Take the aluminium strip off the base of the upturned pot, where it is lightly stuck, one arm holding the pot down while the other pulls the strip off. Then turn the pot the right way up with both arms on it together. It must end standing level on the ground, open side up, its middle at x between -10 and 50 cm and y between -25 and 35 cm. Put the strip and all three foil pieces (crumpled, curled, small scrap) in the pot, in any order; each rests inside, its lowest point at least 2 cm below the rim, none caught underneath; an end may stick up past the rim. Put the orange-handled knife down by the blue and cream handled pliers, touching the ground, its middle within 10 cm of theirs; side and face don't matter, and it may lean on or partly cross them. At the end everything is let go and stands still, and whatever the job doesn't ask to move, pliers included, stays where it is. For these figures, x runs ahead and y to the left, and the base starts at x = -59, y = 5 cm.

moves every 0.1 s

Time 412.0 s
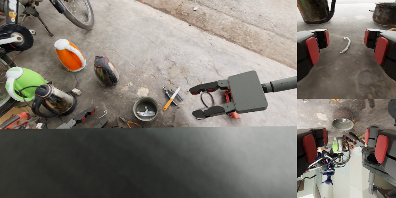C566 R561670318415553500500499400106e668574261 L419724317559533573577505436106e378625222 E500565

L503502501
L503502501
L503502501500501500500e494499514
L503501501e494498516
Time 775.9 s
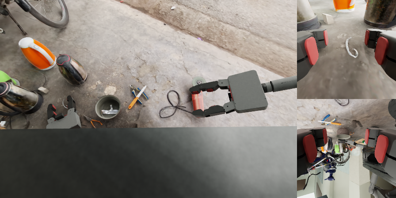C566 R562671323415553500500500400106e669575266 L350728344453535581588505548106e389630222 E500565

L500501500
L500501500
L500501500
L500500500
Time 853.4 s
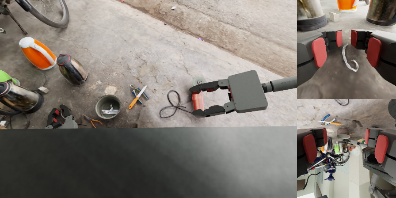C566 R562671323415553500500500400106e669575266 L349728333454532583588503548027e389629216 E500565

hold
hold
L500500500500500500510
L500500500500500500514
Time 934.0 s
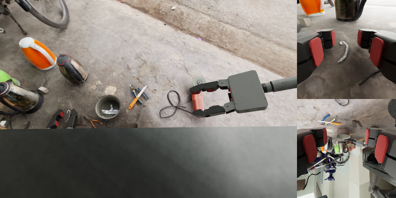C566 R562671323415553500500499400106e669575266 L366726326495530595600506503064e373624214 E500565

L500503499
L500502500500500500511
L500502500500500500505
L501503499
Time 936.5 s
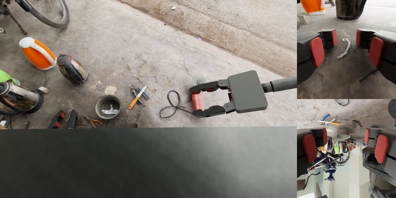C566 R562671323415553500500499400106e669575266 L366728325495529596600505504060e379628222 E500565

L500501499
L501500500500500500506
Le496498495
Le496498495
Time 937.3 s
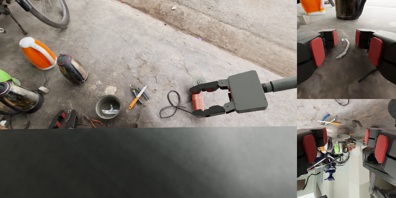C566 R562671323415553500500499400106e669575266 L366728326495529596600505504061e380628223 E500565

Le497498496
L501501499
L502502498
L502502498499501500500e496498496
L503502498e494497493
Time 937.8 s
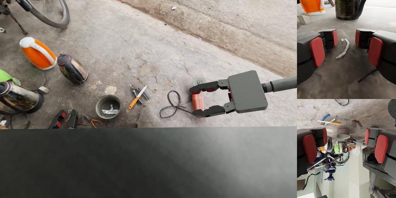C566 R562671323415553500500499400106e669575266 L367728326495529596600505503060e380628223 E500565

L503503497
L501502498
hold
Le497498496
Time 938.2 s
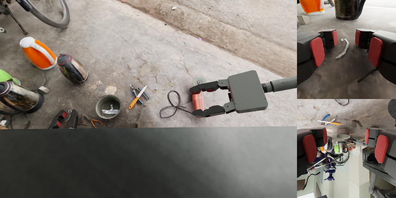C566 R562671323415553500500499400106e669575266 L367728326496529596600505503061e380628223 E500565

Le496498495
Le496498495
L502501498500500500495
L503501497500500500495
L501501498500500500505e498499496
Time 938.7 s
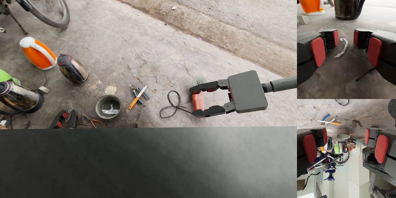C566 R562671323415553500500499400106e669575266 L368728326496529596600505503051e381629224 E500565

Le496498495
L500501500499500500507e495498493
Le494497492
hold
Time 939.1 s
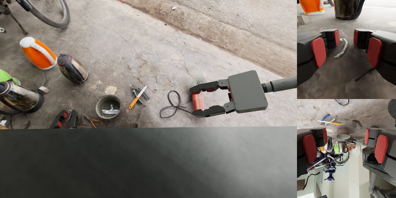C566 R562671323415553500500499400106e669575266 L368728326496529596600505503052e380628222 E500565

L501502498
Le504501504
Le505502505
Le505502505
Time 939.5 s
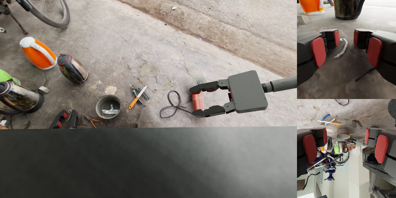C566 R562671323415553500500499400106e669575266 L368728326496529596600505503052e379628221 E500565

Le505502505
L501501498500500500496e506502505
L501501497e508503506
L500500500500500500509
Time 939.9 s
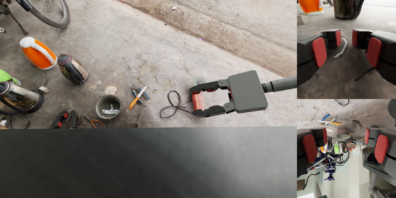C566 R562671323415553500500499400106e669575266 L369728326496529596600505502043e380628222 E500565

L500500500500500500513
L499502497
L500501498500500500510
hold
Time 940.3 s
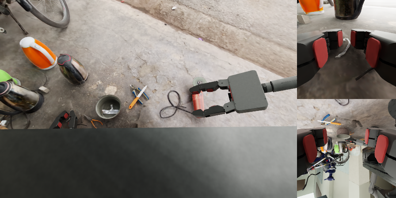C566 R562671323415553500500499400106e669575266 L367729325496529596600505503040e380628222 E500565

L500500500500500500515e496498495
Le494497493
Le494497493
Le495498493
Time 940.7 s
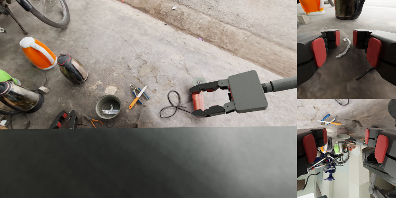C566 R562671323415553500500499400106e669575266 L367728325496529596600505503047e380628223 E500565

Le495498493
Le494498494
L500500499500500500505e494498494
Le495498494
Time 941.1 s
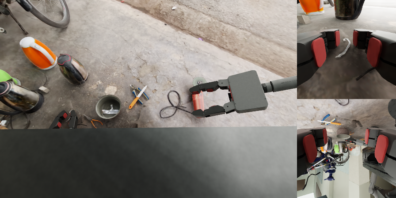C566 R562671323415553500500499400106e669575266 L368728325496529596600505503047e380628223 E500565

L500500500500500500505e495497493
Le494497493
L501500500500500500505e494497493
Le494497493
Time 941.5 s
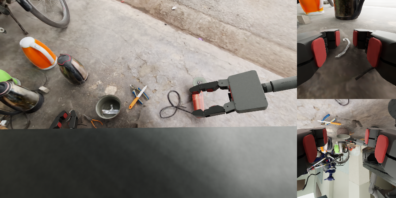C566 R562671323415553500500499400106e669575266 L368728325496529596600505503047e381628223 E500565

Le494497492
Le493497492
Le493497492
Le493497492
L501500499e496498494
L502501498e497498494
L502501497e498498495
L502501497e498499495
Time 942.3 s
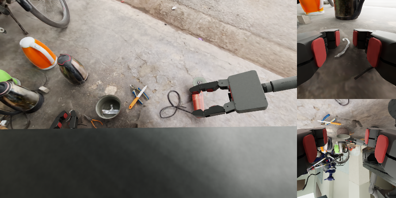C566 R562671323415553500500499400106e669575266 L368728325495529596600505503047e382629224 E500565

L503501497e498499495
L502501498e498498495
L501501499e496498493
Le494497492
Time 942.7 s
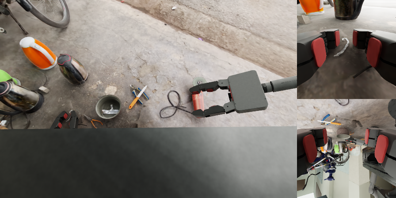C566 R562671323415553500500499400106e669575266 L368728325495528596600505503047e383629225 E500565

Le493497490
Le493497490
Le493497490
L502501499499500499490
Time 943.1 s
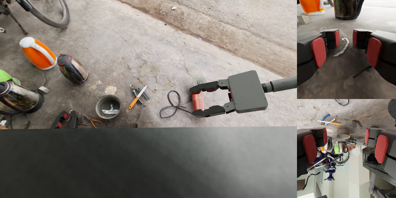C566 R562671323415553500500499400106e669575266 L369729325495528596600505503035e383629225 E500565

L503502498499500499490
L503502497499500500509
L503501498
L502501499500500499509e504501504
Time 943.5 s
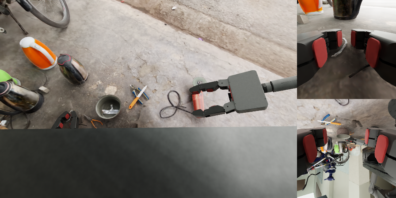C566 R562671323415553500500499400106e669575266 L370729324496529596600505503029e381629222 E500565

L500502498e507502508
L500501499500500499511e506502505
hold
hold
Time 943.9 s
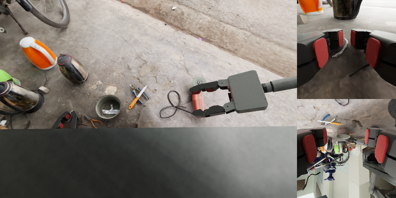C566 R562671323415553500500499400106e669575266 L370729324496528596600505503032e383629224 E500565

hold
hold
hold
hold
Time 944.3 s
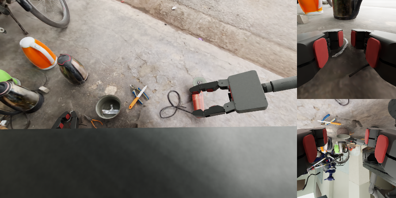C566 R562671323415553500500499400106e669575266 L370729324496528596600504503033e383629224 E500565

hold
hold
L500502499500500500488
L500502498500500501488
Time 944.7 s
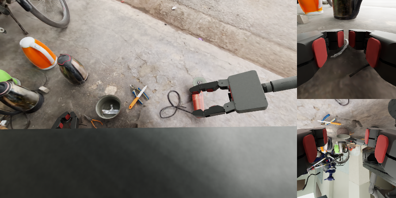C566 R562671323415553500500499400106e669575266 L370729324496528596600505503017e384630225 E500565

L500502499500500501506
L500501499500500500510
Le497499496
Le497499496
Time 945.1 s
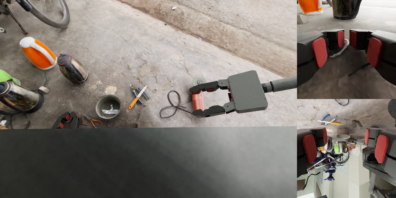C566 R562671323415553500500499400106e669575266 L371729324496528596600505503016e384630226 E500565

L500502499500500500505e497499496
L500502499e497499496
L500501499500500500511
L499503495
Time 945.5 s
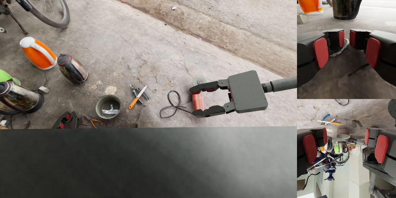C566 R562671323415553500500499400106e669575266 L371729324496528596600505503017e384630225 E500565

L499501497
L500501499500500500505
hold
L500501499500500500505e498499497
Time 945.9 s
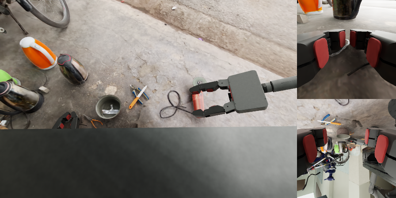C566 R562671323415553500500499400106e669575266 L371729324496528596600504503016e384630225 E500565

Le497499496
L500502499499500500507
hold
L499501499499500500505
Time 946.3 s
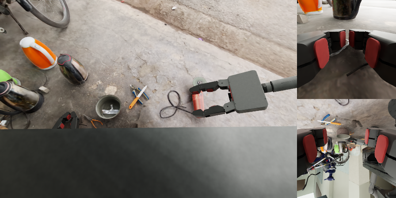C566 R562671323415553500500499400106e669575266 L371729324496528596600504503018e384629224 E500565

hold
hold
Le505501504
Le508503508
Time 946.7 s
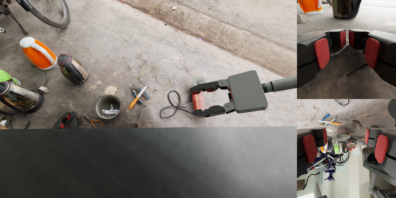C566 R562671323415553500500499400106e669575266 L371729324496529596600504503018e381629222 E500565

Le512504510
hold
hold
hold
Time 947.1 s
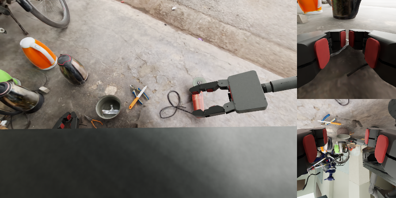C566 R562671323415553500500500400106e669575266 L371729324496529596600504503018e383629224 E500565

L500499499
L500497499
L500496499
L499495498
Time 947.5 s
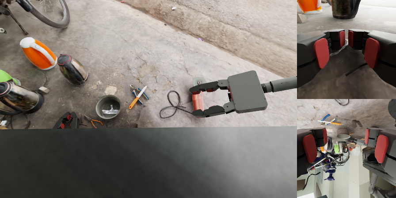C566 R562672323415553500500500400106e669575266 L372729324496530595600504503021e379627219 E500565

L499495497499500500496
L498494498500500500494
L499495499
L499498499500500500509
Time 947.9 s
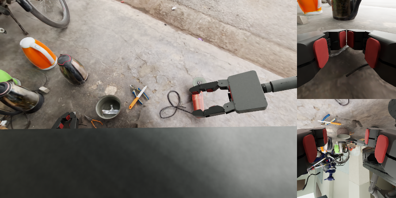C566 R562672323415553500500500400106e669575266 L372727323497530595600504502006e375625214 E500565

L499500499500500500510
L500500500500500500510
L500499500500500500508
hold
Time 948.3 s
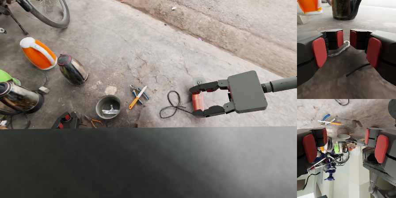C566 R562672323415553500500500400106e669575266 L372727323497530595600504502019e375625214 E500565

hold
hold
hold
L500500500500500500506
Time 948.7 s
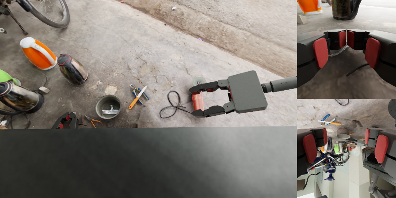C566 R562672323415553500500500400106e669575266 L372727323497530595600504502006e375625213 E500565

L500500500500500500509
L500499501500500500510
L500500500500500500509
hold
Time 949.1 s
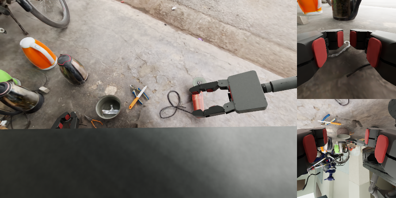C566 R562672323415553500500500400106e669575266 L371727323497530595600504502018e375625213 E500565

hold
hold
L500500500500500500506
L500499500500500500509
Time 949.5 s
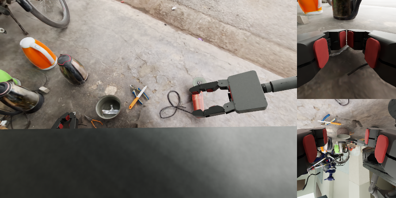C566 R562672323415553500500500400106e669575266 L371727323496530595600504502006e375625213 E500565

L500499500500500500510
L500500500500500500510
L500500500500500500510
hold
